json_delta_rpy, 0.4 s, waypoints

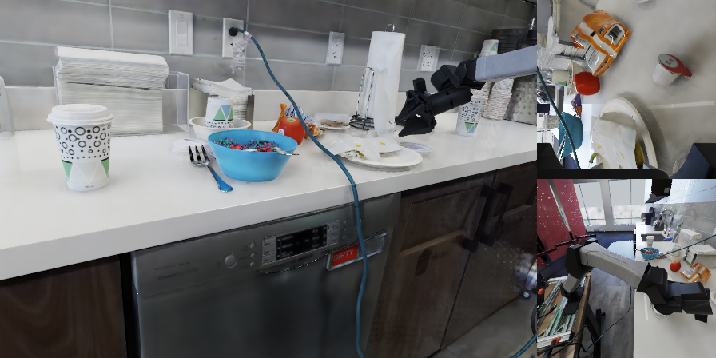R 501 -126 70, 66 58 -47, -16 -50 -85, 43. Camera 133 801 234, 63 -70 -35, -72 -69 8

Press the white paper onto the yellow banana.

{"arm": {"position": {"x": 5.7, "y": 11.3, "z": -16.0}, "rotation": {"roll": 2.9, "pitch": 2.2, "yaw": 0.3}, "grip": 0.60}}
